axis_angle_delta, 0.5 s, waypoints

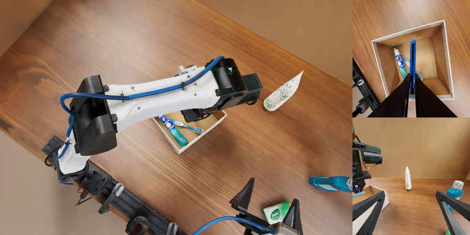R 241 -219 221, 99 14 2, 14 -99 -4, 100. L 331 60 139, 3 33 -94, 87 -47 -14, 10. Camera 146 -22 758, 22 15 -96, 56 -83 0

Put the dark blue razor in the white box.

left position: 0.2 -0.4 0.5; rotation: -0.57 -0.38 0.73 2.3; gripper: 0.0
